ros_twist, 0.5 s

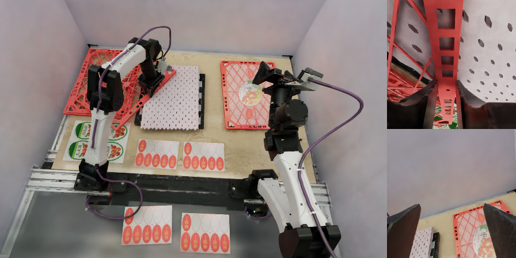R 307 -298 366, 96 -12 27, -2 -94 -34, 89. L 419 170 53, -1 -7 -100, -56 -83 6, 25. Camera -180 -47 867, 46 0 -89, 5 -100 2

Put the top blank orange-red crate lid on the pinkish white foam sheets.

right_twist: {linear: {x: 0.000, y: 0.000, z: 0.000}, angular: {x: 0.00, y: 0.00, z: 0.00}}
right_gripper: {position: 0.089}
left_twist: {linear: {x: 0.004, y: 0.001, z: 0.055}, angular: {x: 0.06, y: -0.02, z: 0.01}}
left_gripper: {position: 0.008}
